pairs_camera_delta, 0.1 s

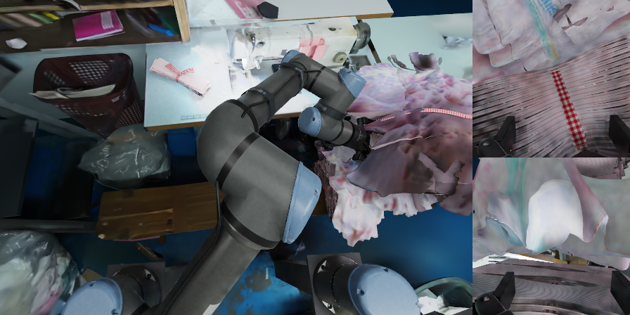R 742 26 802, -87 -7 48, -24 92 -31, 88. L 479 -39 775, 89 21 40, 18 -98 13, 87. Camera 792, 3 -38 -92

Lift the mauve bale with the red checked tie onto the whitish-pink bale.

R: position x=+1 y=+1 z=-5 rotation rx=+0.2 ry=+0.0 rz=-0.1 | L: position x=+3 y=-2 z=-8 rotation rx=+0.6 ry=+0.5 rz=-0.2 grip=+1
